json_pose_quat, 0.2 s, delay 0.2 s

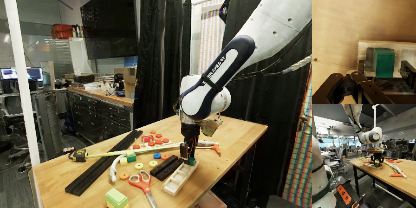R 470 -27 32, 0 0 -100, -21 98 0, 50. Camera 133 473 423, 70 -66 -25, -69 -72 -3
{"arm": {"position": [0.470, -0.027, 0.032], "rotation": [0.001, 0.105, -0.994, -0.002], "gripper": 0.050}}

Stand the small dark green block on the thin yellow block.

{"arm": {"position": [0.465, -0.026, 0.031], "rotation": [-0.001, 0.106, -0.994, -0.002]}}
